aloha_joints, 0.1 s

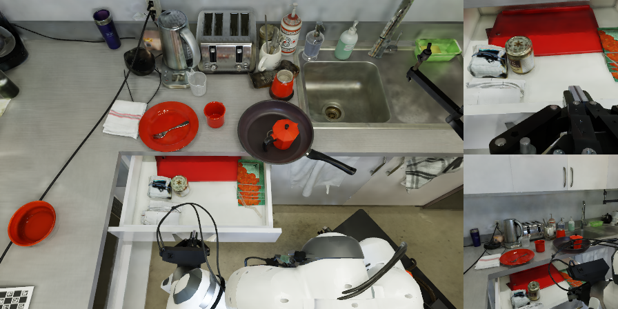R joints 67 26 -14 -123 -67 121 -34, 466 321 218, 68 -50 -54, -62 -78 -5, 1. Camera 205 344 1286, 37 -27 -89, -59 -81 0
[1.173, 0.453, -0.252, -2.143, -1.178, 2.114, -0.590, 0.01]

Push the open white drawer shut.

[1.230, 0.682, -0.207, -2.007, -1.156, 2.036, -0.498, 0.01]
